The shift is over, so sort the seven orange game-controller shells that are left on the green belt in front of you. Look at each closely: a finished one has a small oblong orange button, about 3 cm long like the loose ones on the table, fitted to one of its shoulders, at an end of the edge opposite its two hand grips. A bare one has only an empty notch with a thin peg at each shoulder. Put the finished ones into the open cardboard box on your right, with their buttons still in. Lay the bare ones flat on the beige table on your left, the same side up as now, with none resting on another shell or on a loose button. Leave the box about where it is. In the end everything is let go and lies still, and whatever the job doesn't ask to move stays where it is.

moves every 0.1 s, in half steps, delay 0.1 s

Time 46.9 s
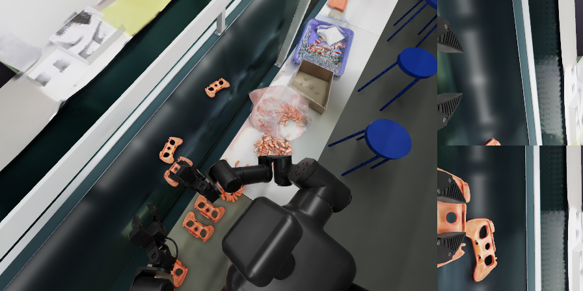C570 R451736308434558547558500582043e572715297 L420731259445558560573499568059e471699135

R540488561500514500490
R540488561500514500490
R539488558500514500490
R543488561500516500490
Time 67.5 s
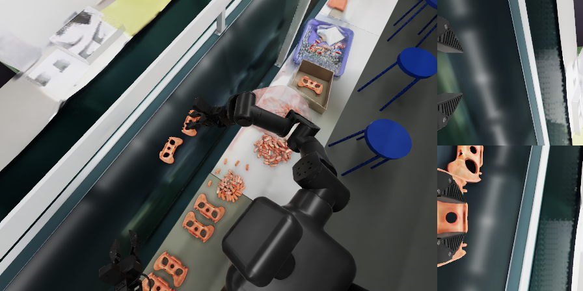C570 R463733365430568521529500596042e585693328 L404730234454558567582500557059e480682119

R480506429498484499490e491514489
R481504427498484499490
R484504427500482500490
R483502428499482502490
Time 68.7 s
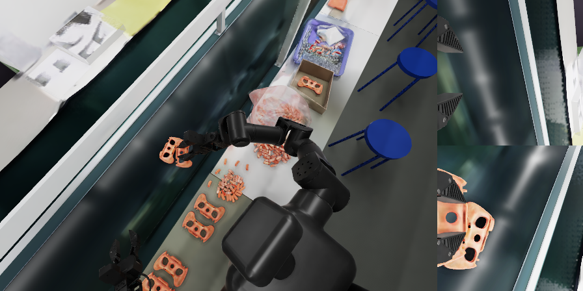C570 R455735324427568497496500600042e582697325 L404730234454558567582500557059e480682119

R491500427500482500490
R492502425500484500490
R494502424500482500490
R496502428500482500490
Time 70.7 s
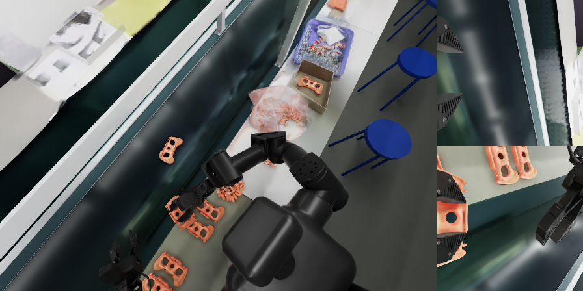C570 R455737252443568455438500579042e562701318 L404730234454558567582500557059e480682119

R512504429500482500490
R512502429500482500490
R513502431500480500490
R514502429500480503490
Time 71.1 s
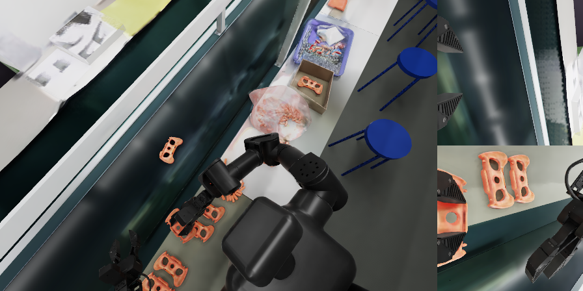C570 R458737237449568448429501570042e556702316 L404730234454558567582500557059e480682119

R513504431502482501490
R517508429500480500490
R513516438500482500490
R512526452500486500490
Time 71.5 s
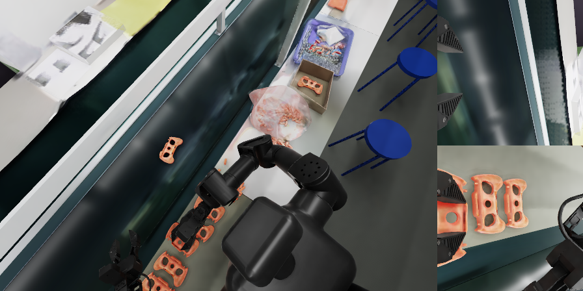C570 R461739222457568441419500559042e550701313 L404730234454558567582500557059e480682119

R507522466500492500490
R506526482501496498490
R501526488
R503526492500496500490
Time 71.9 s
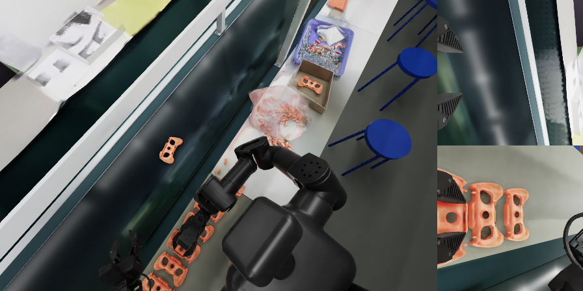C570 R461743218459568439417500556042e549702312 L404730234454558567582500557059e480682119

R504520491
R504520498
R503516500
R503518500
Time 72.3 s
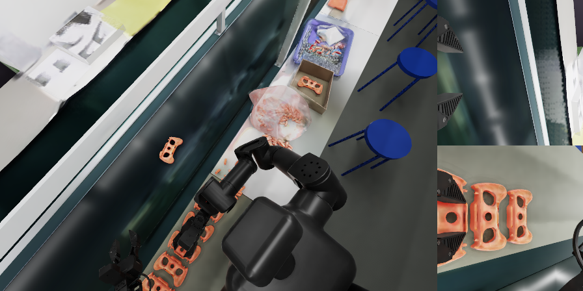C570 R461747217459568439416499555042e549702311 L404730234454558567582500557059e480682119

R503518500
R503512500
R504510498
R504508498
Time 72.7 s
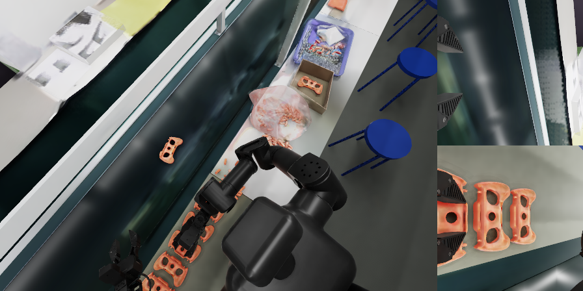C570 R461749217460568439416499555042e550702311 L404730234454558567582500557059e480682119

R504508498500500497518
R503506500500500500518
R501502498500500500514
R503502500500500500506
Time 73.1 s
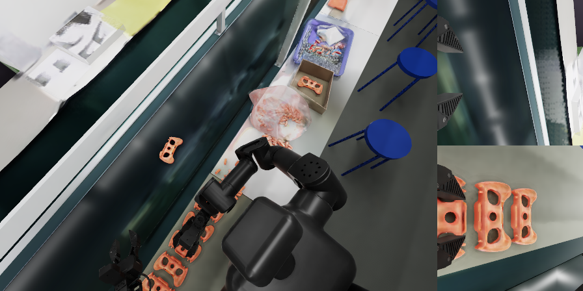C570 R462750217460568439416500555056e550702311 L404730234454558567582500557059e480682119

hold
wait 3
R500480500
R500458500
R490442517499506502500
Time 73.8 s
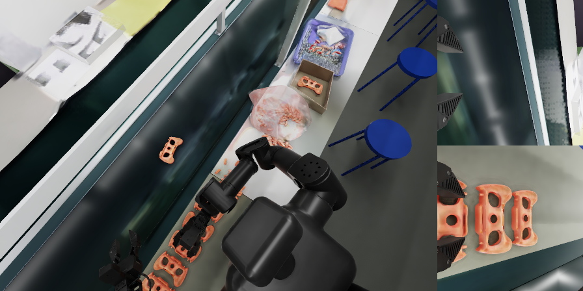C570 R463747216460568439416500555059e550702312 L404730234454558567582500557059e480682119

R483438534499512502500
R478456554500518500500
R478474561499522502500
R481488568500524500500
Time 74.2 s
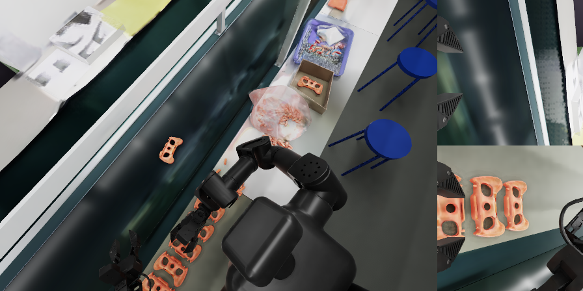C570 R459738226453568444423500564059e551702312 L404730234454558567582500557059e480682119

R482496569500524500500
R479496569499524502500
R482498569498522499500
R482496569498522499500
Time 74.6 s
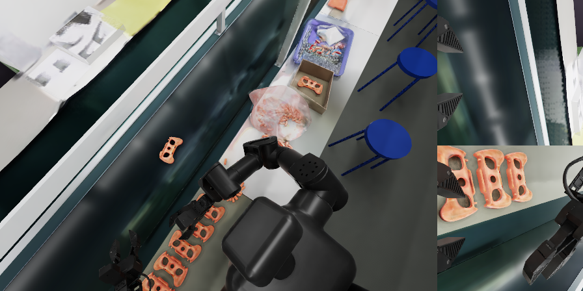C570 R456737238445568451433500575059e557704313 L404730234454558567582500557059e480682119

R481496570500524500500
R485498568500524500500
R487496569498524499500
R488498571498524499500
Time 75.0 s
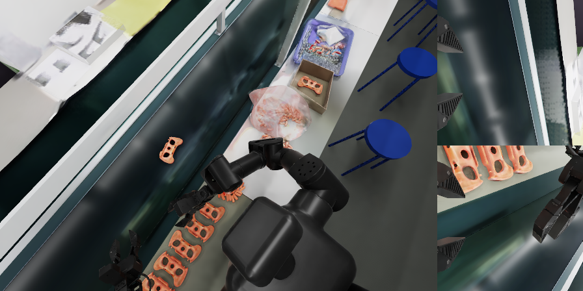C570 R452737252438568461447500585059e561705312 L404730234454558567582500557059e480682119

R487498572500524500500
R489498569500522500500e516500505
R491496570500522500500e515498506
R490498575500524500500
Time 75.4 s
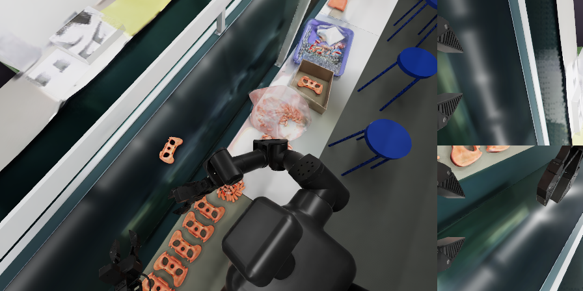C570 R450736266432568472462500592059e565707312 L404730234454558567582500557059e480682119

R492500573498524499500
R493500571498524499500
R493498571500524500500
R494498570497522500500e509498504
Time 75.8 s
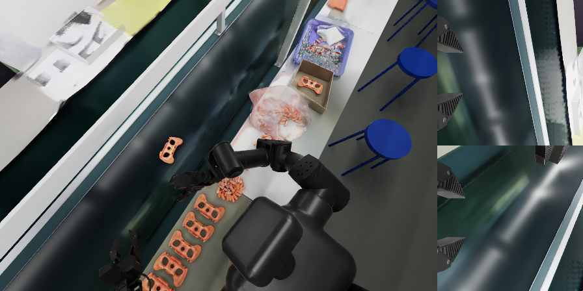C570 R448736281428568484478499598059e568708311 L404730234454558567582500557059e480682119

R496498571497522500500e509496509
R498498578501524498500
R497498572500524500500
R497498569499522502500
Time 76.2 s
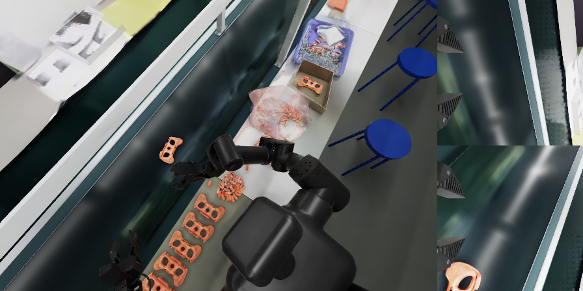C570 R448736296427568496494499600059e569708311 L404730234454558567582500557059e480682119

R500500572498522499500
R502498573498524499500
R501496570499524502500e503496507
R502498568499522502500e505494511
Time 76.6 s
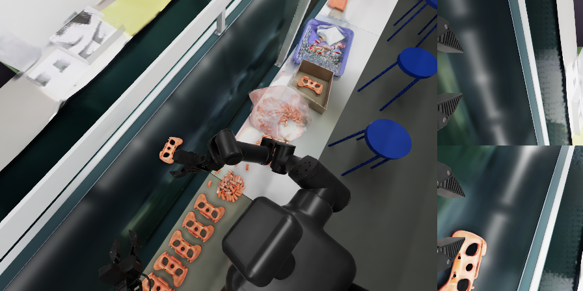C570 R448735310427568508511500599059e569709309 L404730234454558567582500557059e480682119

R504500570501520498500
R500496544500514500500
R498496533499510502500
R500496534499512502500e500494510
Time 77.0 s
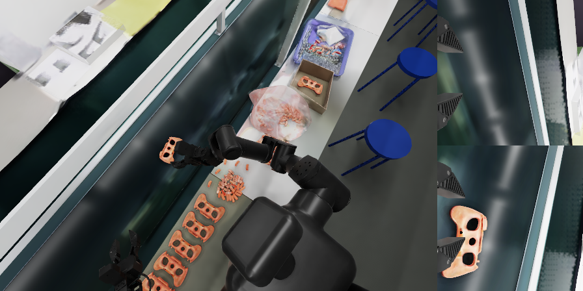C570 R448735321429568517523500597059e569708310 L404730234454558567582500557059e480682119

R501498536500512500500e499494512
R500500530500508500500
R500498520
R500496520500506500500
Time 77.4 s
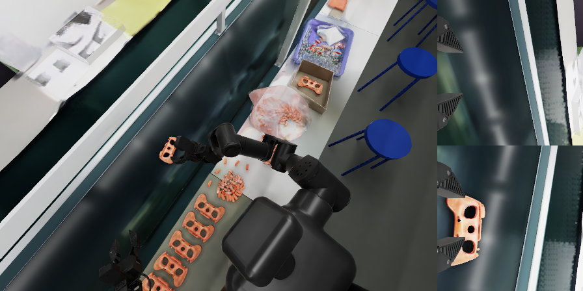C570 R448735327430568522529500596059e569708311 L404730234454558567582500557059e480682119

R500496517
R498498516500504500500
R500498517500506500500
R499496519500506500500
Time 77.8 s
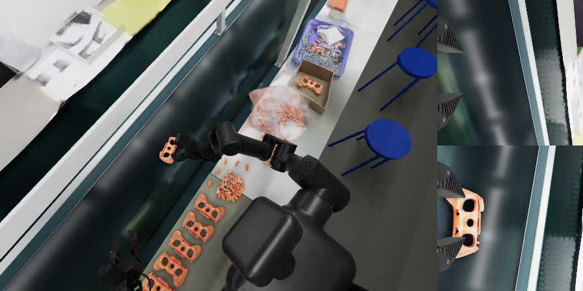C570 R449735330431568524532499595059e569708311 L404730234454558567582500557059e480682119

R499496512e500494510
R498498506e503492512
hold
hold
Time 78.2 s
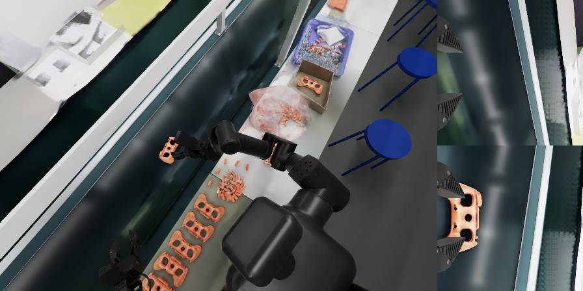C570 R449735332431568525534500594059e569707312 L404730234454558567582500557059e480682119

hold
hold
R484510508
R468522514
R458532514
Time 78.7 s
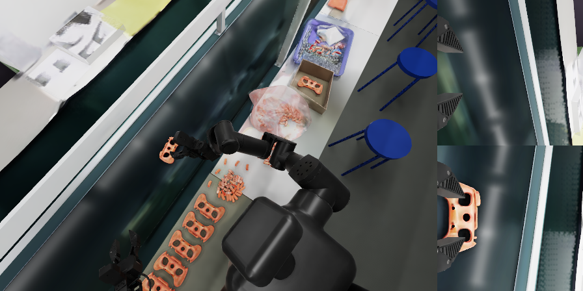C570 R446737334431568526535499594059e567706313 L404730234454558567582500557059e480682119

R453534513
R459536512
R466534510
R478534504
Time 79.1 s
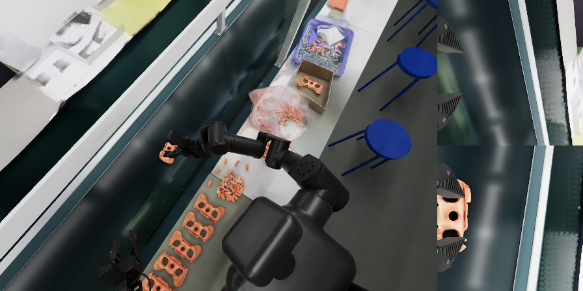C570 R438743337431568526535500594059e562705313 L404730234454558567582500557059e480682119

R487530501
R493524500
R496520499
R497510498499500502469
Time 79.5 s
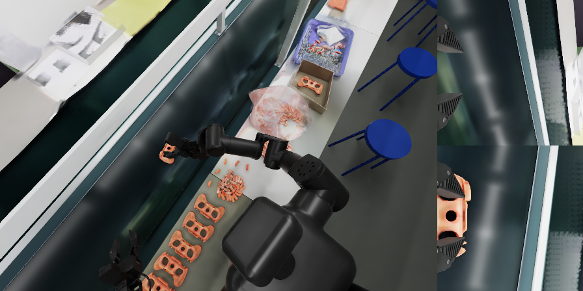C570 R436749337431568526535499594059e561705313 L404730234454558567582500557059e480682119

R498504496499500502469
R500502497498500499476
R500502497498500499486
R500486497500500500486
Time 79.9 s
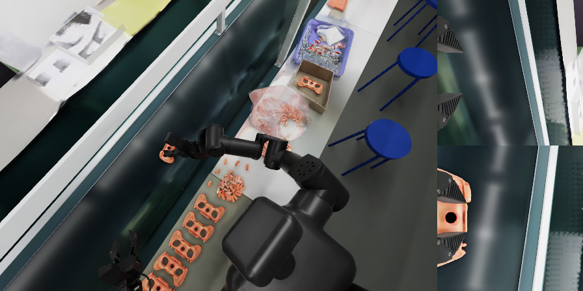C570 R435750337431568526535500594042e561705313 L404730234454558567582500557059e480682119

R501470498500500500486
R497442500
R495424504
R493446503
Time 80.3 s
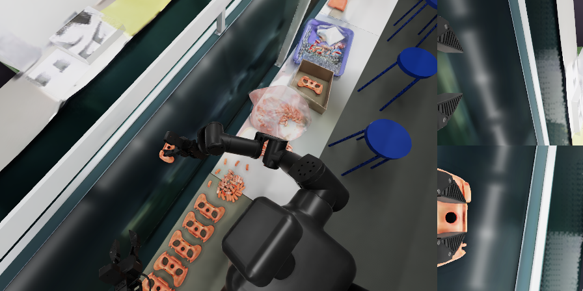C570 R436741337432569525535500594042e560704314 L404730234454558567582500557059e480682119

R495478504
hold
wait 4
R519494509500506500490
R537490517500510500490
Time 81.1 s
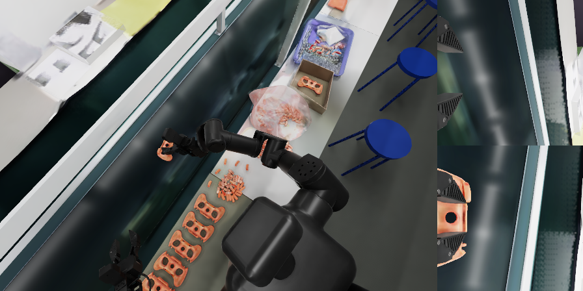C570 R436738337432568526536500593042e559704314 L404730234454558567582500557059e480682119

R554492524500512500490
R562492530500514500490
R566490531500516500490
R566490531500516500490
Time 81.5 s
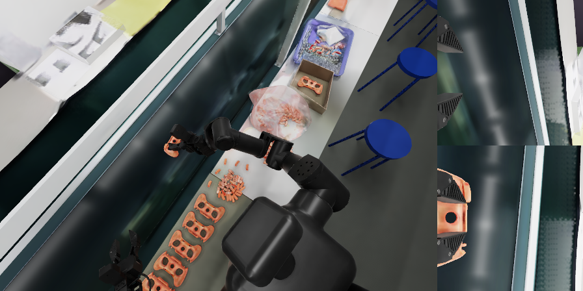C570 R448735343434568533545500589042e566707312 L404730234454558567582500557059e480682119

R565492530500516500490
R566492531500516500490
R566490531498516499490
R566490531498516499490
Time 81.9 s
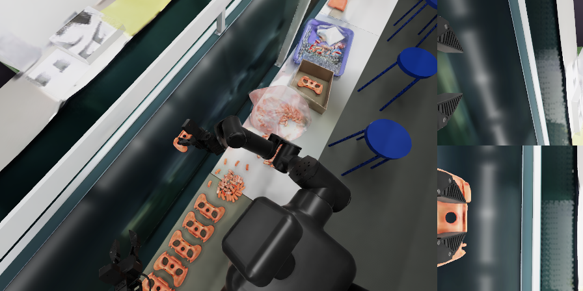C570 R460733348438568539554500584042e573709310 L404730234454558567582500557059e480682119

R562490530500516500490
R565492530501514498490
R565490530500514500490
R565488533500516500490
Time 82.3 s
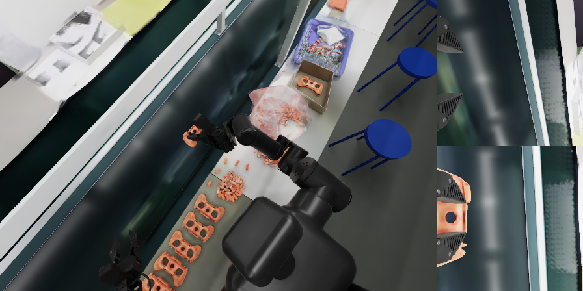C570 R474730355443568546564501577042e581710307 L404730234454558567582500557059e480682119

R566490531501516498490e543496499
R566490531501516498490e546494501
R566492531501516498490
R565490530500516500490
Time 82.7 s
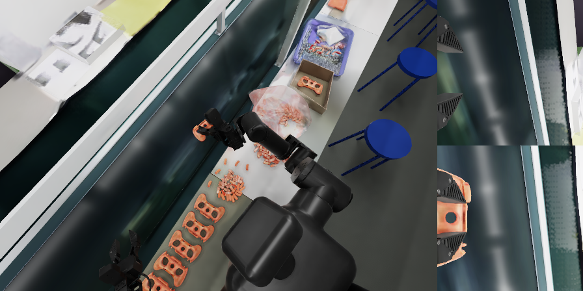C570 R487728361449568553572500569042e588710306 L404730234454558567582500557059e480682119

R566490531500516500490
R568490532500516500490
R566492531500516500490
R566492531501516498490
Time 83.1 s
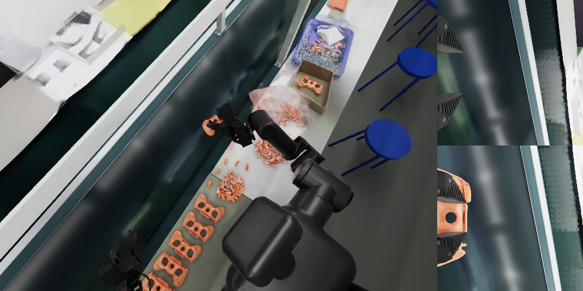C570 R500725367455568558579501561042e594709304 L404730234454558567582500557059e480682119

R566492531501516498490
R566492531500516500490
R566494531500516500490
R568494532501518498490
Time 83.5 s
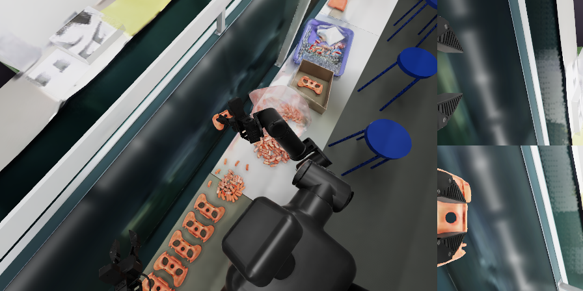C570 R511724373461568562585501553042e599709302 L404730234454558567582500557059e480682119

R566494531501518498490
R565494530500516500490e534490490
R568496529500516500490e534488490
R569496531501516498490
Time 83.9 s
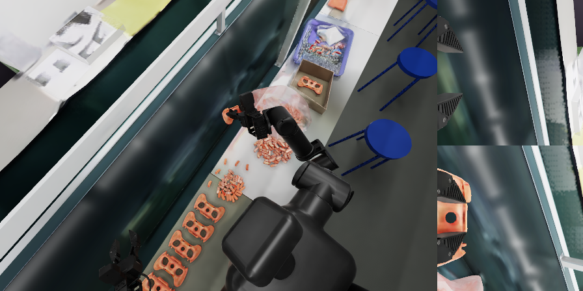C570 R524722379468568566590500543042e605707300 L404730234454558567582500557059e480682119

R566496528500516500490
R566496531500516500490
R568500529500516500490
R568502529500516500490
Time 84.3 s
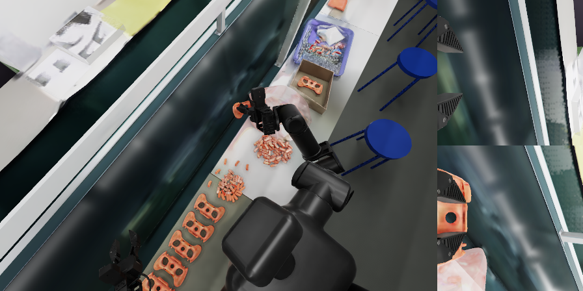C570 R538721385476568570595500532042e609706298 L404730234454558567582500557059e480682119

R568502529498516499490
R568502529498516499490
R568500532500516500490
R566502531500516500490
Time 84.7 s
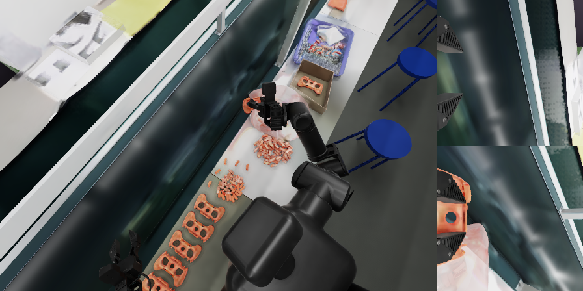C570 R551721391484568571598500522042e612705296 L404730234454558567582500557059e480682119

R569502531501518498490
R568502529500518500490
R566502528500516500490
R568502529498516499490
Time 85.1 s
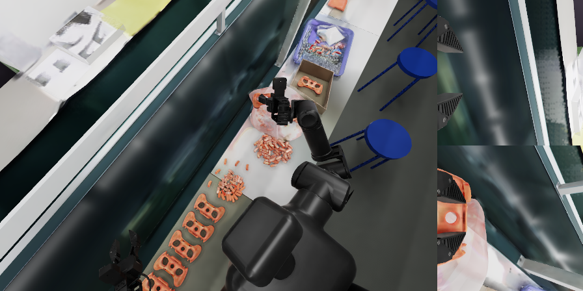C570 R566721398493568573600501509042e614704295 L404730234454558567582500557059e480682119

R568502529498516499490
R566500531500516500490
R566500531501516498490
R569500531501516498490
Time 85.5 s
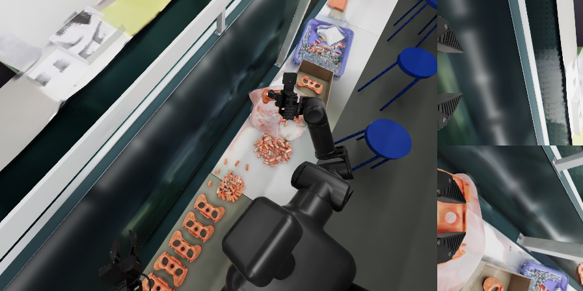C570 R579721404502568573600500497042e616703295 L404730234454558567582500557059e480682119

R566500531500516500490
R568500529500516500490
R566500531500516500490
R566502531500516500490
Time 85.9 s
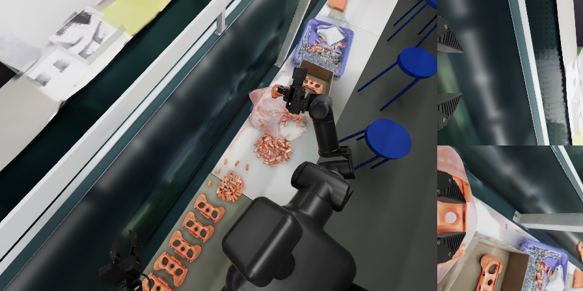C570 R592722410510568572599500486042e617701297 L404730234454558567582500557059e480682119

R565502530500516500490
R565502530501516498490
R564504531501516498490
R564506531500516500490
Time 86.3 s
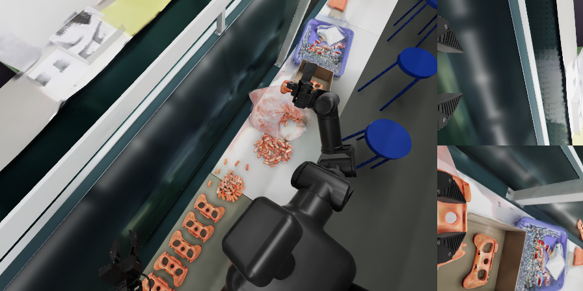C570 R604723415517568571597500477042e618700299 L404730234454558567582500557059e480682119

R564506531500516500490
R565506530500516500490
R565508530500516500490
R559508528502514501490
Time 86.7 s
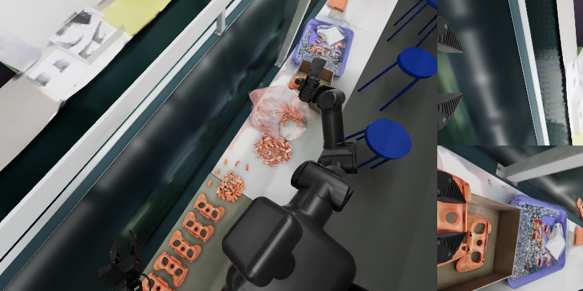C570 R617725421525568568594500466042e619698302 L404730234454558567582500557059e480682119

R537506517502510501490
R532504513501508498490
R533502516501508498490
R528504516500506500490
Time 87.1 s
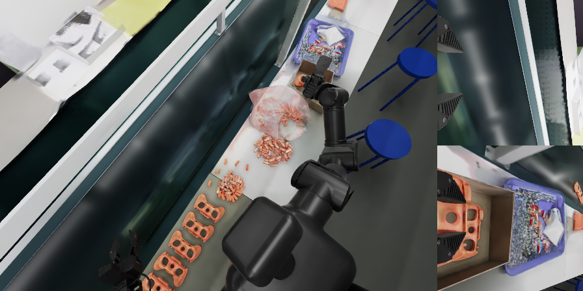C570 R627726426531568567591500458042e619696305 L404730234454558567582500557059e480682119

R522504514500506500490
R517500510
R513500507
R513502507498502499490
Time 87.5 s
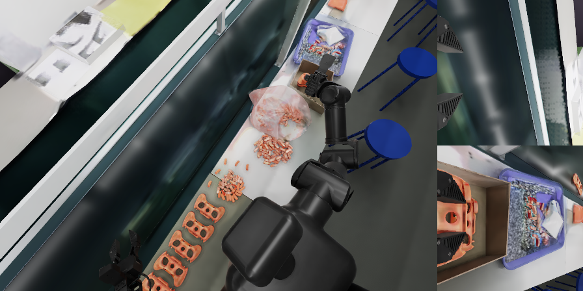C570 R630727427532568566590501456042e619695306 L404730234454558567582500557059e480682119

R515502506498504499490
R514500508501504498490
R514500508501504498490
R508502506
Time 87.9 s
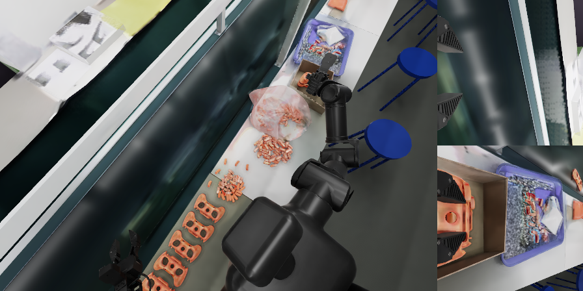C570 R633727428534568565588500453042e619694308 L404730234454558567582500557059e480682119

R502500504
hold
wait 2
R508510516
R516520532
